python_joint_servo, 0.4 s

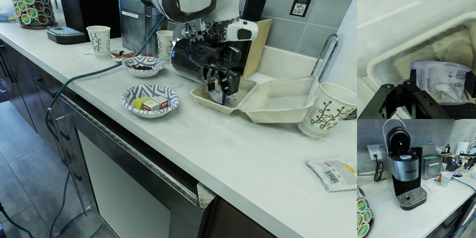R joints -30 56 -3 -59 3 127 -14, 708 -432 20, 16 -10 -98, 33 94 -4, 64. Camera 218 -685 302, 64 52 -57, 67 -74 7
arm.servo_j([-0.519, 0.976, -0.049, -1.029, 0.051, 2.222, -0.246])
arm.gripper.move(0.064)

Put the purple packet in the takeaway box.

arm.servo_j([-0.539, 0.981, -0.028, -1.014, 0.077, 2.215, -0.267])
arm.gripper.move(0.084)
